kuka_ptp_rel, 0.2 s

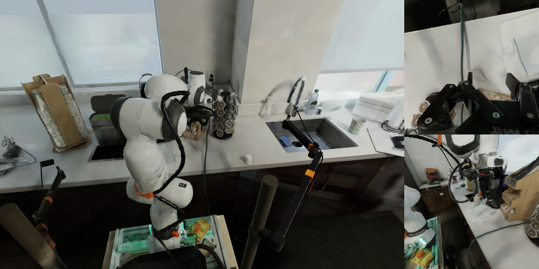R joints -19 -16 -6 -132 1 121 -13, 442 -196 241, 8 1 -100, 21 98 3, 61. Camera -516 -86 915, 79 -12 -59, -15 -99 0

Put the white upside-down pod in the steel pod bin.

PTP_REL {A1 -2.15, A2 3.40, A3 -3.77, A4 1.83, A5 0.29, A6 1.22, A7 -4.98}
